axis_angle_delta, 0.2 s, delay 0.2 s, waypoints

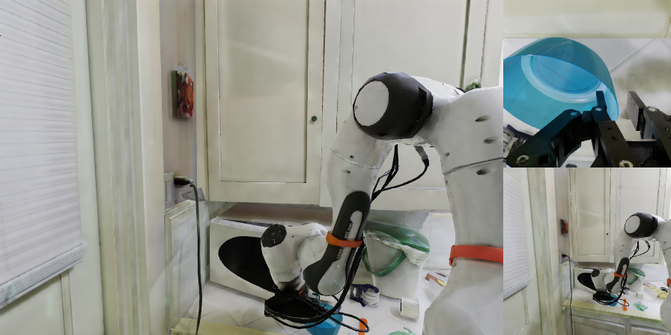R 518 -126 38, 17 -47 -87, 76 62 -18, 27. Camera -64 418 568, 85 -52 -11, -52 -85 1

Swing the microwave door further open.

position: -0.6 0.9 2.5; rotation: -0.84 0.29 0.45 0.7; gripper: 2.6
